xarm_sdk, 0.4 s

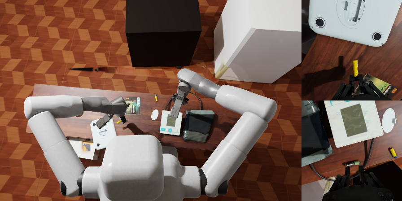R 387 -185 124, -8 2 -100, 34 94 0, 19. L 311 139 61, -5 5 -100, 84 54 -1, 9. Camera 48 -38 1214, 31 1 -95, -1 -100 -1
right.set_servo_cartesian([387.0, -184.9, 124.5, -179.8, -4.6, 160.1])
right.set_gripper_position(217)
left.set_servo_cartesian([311.1, 139.1, 61.2, -179.3, -4.1, 122.7])
left.set_gripper_position(110)

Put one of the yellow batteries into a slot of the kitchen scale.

left.set_servo_cartesian([289.1, 178.1, 49.4, -178.9, -1.6, 116.3])
left.set_gripper_position(0)
